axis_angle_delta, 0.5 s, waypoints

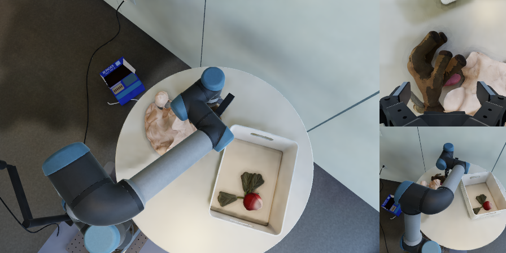R 635 -14 180, -1 1 -100, -100 1 1, 84. Camera 302 -170 1263, 20 15 -97, 59 -81 0

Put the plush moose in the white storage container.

position: 2.1 3.9 -1.4; rotation: 0.09 -0.59 -0.80 0.9; gripper: 8.5
